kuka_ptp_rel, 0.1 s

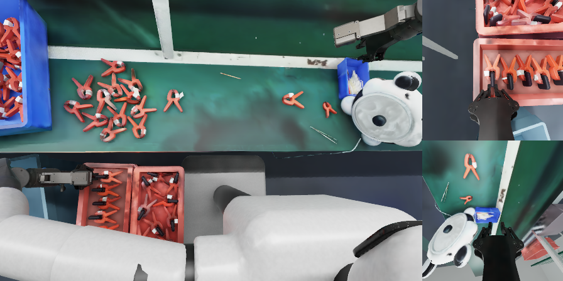R joints 129 40 -134 -94 24 33 68, 468 -292 196, 16 -19 -97, 98 13 14, 26. L joints -29 73 103 -38 -23 -64 -34, 123 549 -148, -2 -50 -87, -100 4 0, 11. Camera 150 195 718, 13 -10 -99, -2 -99 10

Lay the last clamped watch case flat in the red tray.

R: GRIP(25.9)
L: PTP_REL {A1 -0.06, A2 0.00, A3 -0.01, A4 -0.04, A5 -0.52, A6 0.20, A7 -0.92}
L: GRIP(26.4)
